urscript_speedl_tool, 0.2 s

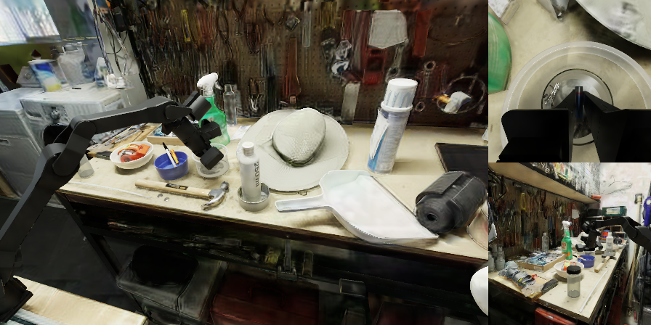R -129 425 650, 40 88 25, 52 0 -85, 8. Camera 452, -4 56 83, 100 8 0

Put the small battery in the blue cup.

speedl(in_tool([0.023, -0.002, -0.046, 0.01, 0.10, 0.01]), a=5)
rq_move(250)
